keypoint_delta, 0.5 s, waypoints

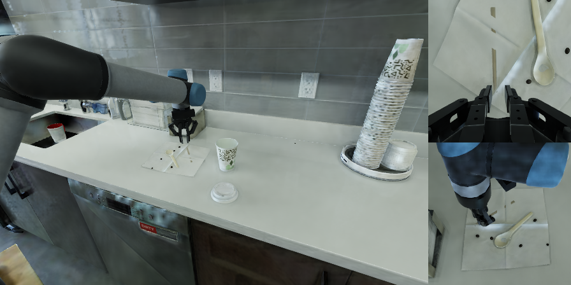R -149 433 857, 0 100 0, -97 0 -25, 20. Camera 488, -2 47 88, 100 3 0

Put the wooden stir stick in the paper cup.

R502504500497500500505500503
